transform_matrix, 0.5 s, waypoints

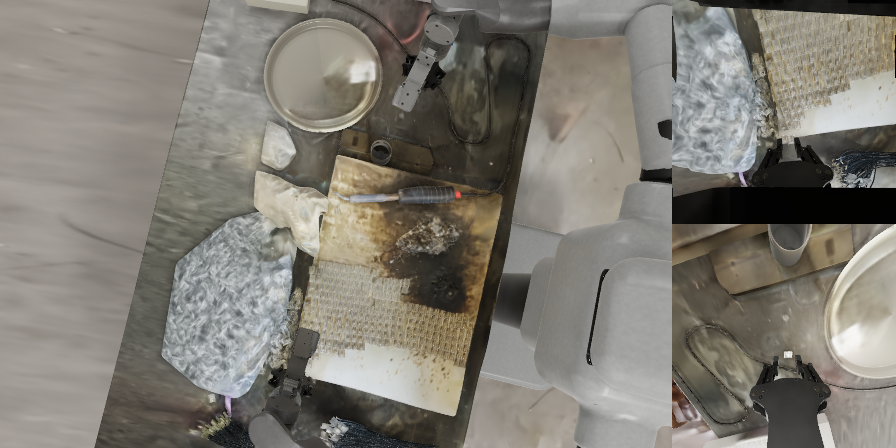R 360 -397 6, 4 17 -99, 98 -20 0, 31. L 461 266 34, -2 -18 -98, -100 6 1, 22. Camera 432 45 1312, 2 -8 -100, -97 -25 0
right matrix: 0.198 0.980 0.036 0.360 0.965 -0.201 0.168 -0.397 0.172 0.002 -0.985 0.006; gripper: 0.031
left matrix: -0.059 -0.998 -0.017 0.461 -0.981 0.061 -0.182 0.266 0.182 0.006 -0.983 0.034; gripper: 0.022

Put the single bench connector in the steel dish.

right matrix: 0.211 0.977 0.043 0.362 0.962 -0.215 0.169 -0.399 0.175 0.006 -0.985 -0.011; gripper: 0.030
left matrix: -0.060 -0.998 -0.011 0.463 -0.981 0.061 -0.182 0.266 0.182 0.000 -0.983 0.035; gripper: 0.016
